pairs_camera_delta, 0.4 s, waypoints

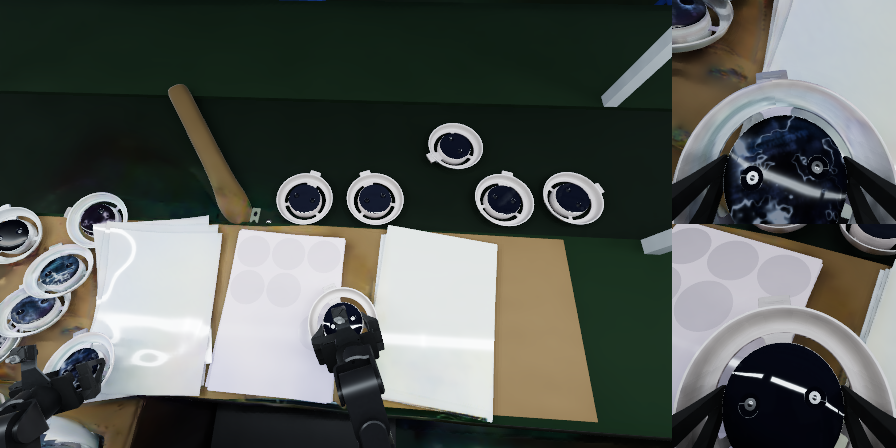R 15 212 714, -15 -34 93, 96 -28 5, 87. L -520 294 677, -9 -16 98, 96 -26 5, 87. Camera 816, -3 -36 -93

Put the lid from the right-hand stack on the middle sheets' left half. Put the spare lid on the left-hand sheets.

R: position x=-101 y=+22 z=-1 rotation rx=-0.8 ry=-5.1 rz=-10.0 grip=-8 | L: position x=+49 y=-23 z=+15 rotation rx=+0.9 ry=+2.0 rz=+5.1 grip=-8
